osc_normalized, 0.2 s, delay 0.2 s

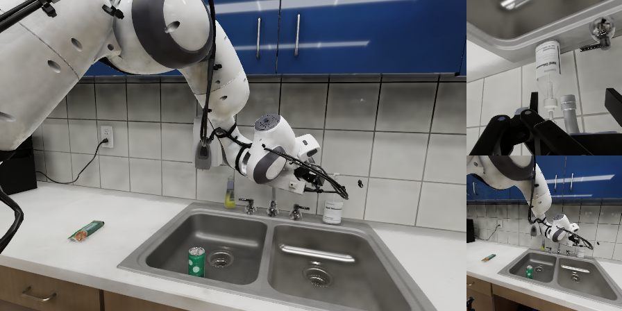R 718 -419 215, 68 -39 -63, 49 87 -1, 71. Camera -101 -347 432, 96 24 -15, 25 -97 3

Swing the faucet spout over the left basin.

[0.065, -0.041, 0.005, -0.006, -0.007, -0.004, -0.62]
